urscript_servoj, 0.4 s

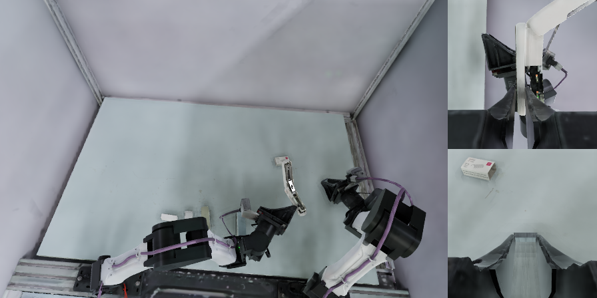R joints -35 115 34 57 -63 -19, 383 -395 46, 86 48 -18, 49 -87 -3, 24. L joints -76 138 72 67 -47 -89, 241 -238 113, 88 -48 1, -1 1 100, 9. Camera -84 -28 938, 54 2 -84, 7 -100 2
servoj([-0.6091, 2.0033, 0.5940, 0.9996, -1.0942, -0.3290]) # right
rq_move(186) # right
servoj([-1.3245, 2.4169, 1.2552, 1.1701, -0.8195, -1.5574]) # left
rq_move(229) # left

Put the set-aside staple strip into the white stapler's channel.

servoj([-0.5780, 1.7758, 0.5831, 0.5899, -0.9511, -0.1576]) # right
rq_move(255) # right
rq_move(255) # left
